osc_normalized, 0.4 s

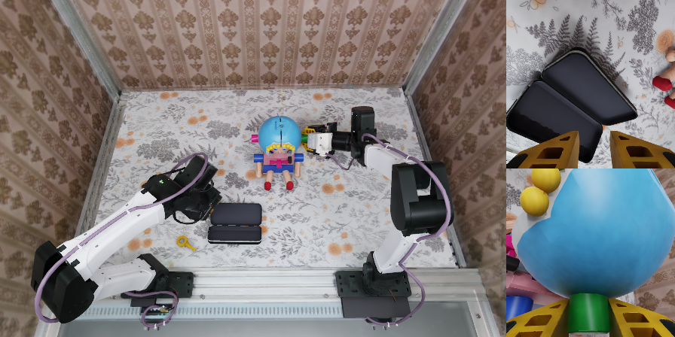R 406 -134 154, 37 86 -36, 71 -1 71, 24. L 194 142 138, 27 -25 -93, 71 -60 37, 19. Camera -154 6 958, 49 2 -87, 0 -100 -3

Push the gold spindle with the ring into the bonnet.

[0.000, 0.000, 0.000, 0.000, 0.000, 0.000, 1.00, -0.064, 0.238, -0.138, 0.029, 0.262, 0.029, -0.10]
